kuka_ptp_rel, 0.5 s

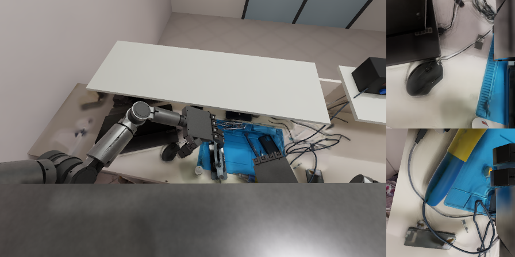R joints -84 70 128 82 -56 -126 -72, 163 -319 73, -15 -41 -90, -79 59 -14, 68, tips -106 -38 151, -139 -108 150, -118 -129 152, -51 -80 43, -35 -101 42. L joints -115 -107 -74 52 -46 -60 -94, 306 11 143, -6 50 -87, 72 -58 -39, 163, tips -105 7 160, -199 181 114, -177 205 114, -47 84 40, -29 104 39. Torso joints 36. Base. Camera 37 0 799, 47 0 -88, 0 -100 -1

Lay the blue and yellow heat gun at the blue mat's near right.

R: PTP_REL {A1 -1.36, A2 -0.47, A3 1.27, A4 -8.77, A5 0.99, A6 5.91, A7 6.38}
R: GRIP(51.3)
R: SET_thumb({thumb_x -0.9, thumb_y -5.3, thumb_z -3.1})
R: SET_index({index_x 9.5, index_y 9.0, index_z -0.9})
R: SET_middle({middle_x 9.6, middle_y 9.7, middle_z -1.0})
L: GRIP(161.8)
